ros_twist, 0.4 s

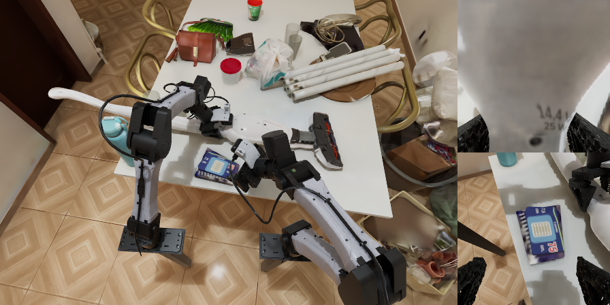R 205 -43 160, 34 67 -66, 89 -46 -1, 93. L 427 29 43, -1 -53 -85, -99 10 -5, 68. Camera -138 -39 838, 50 3 -86, 5 -100 -1

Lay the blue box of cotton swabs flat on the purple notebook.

right_twist: {linear: {x: 0.000, y: 0.000, z: 0.000}, angular: {x: 0.00, y: 0.00, z: 0.00}}
right_gripper: {position: 0.094}
left_twist: {linear: {x: 0.000, y: -0.001, z: -0.005}, angular: {x: -0.01, y: 0.02, z: 0.00}}
left_gripper: {position: 0.027}
